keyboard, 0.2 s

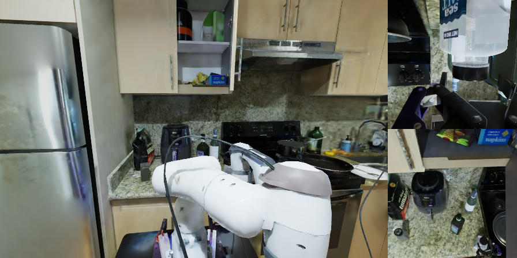R 235 372 930, -26 22 94, -96 0 -26, 81. Camera 540, 0 18 98, 100 0 0

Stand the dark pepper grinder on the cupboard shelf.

> a14 r30 s22 k5 q3 l1
